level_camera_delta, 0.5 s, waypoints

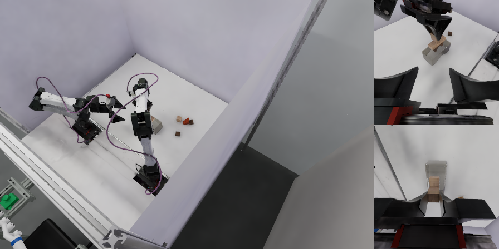R -275 1155 804, -27 95 13, 59 6 80, 30. L -412 1144 788, 96 26 10, 11 -1 -99, 90. Camera 1301, 0 85 52, 100 0 0

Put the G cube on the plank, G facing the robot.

R495496503506499500494 L500500500500500500501
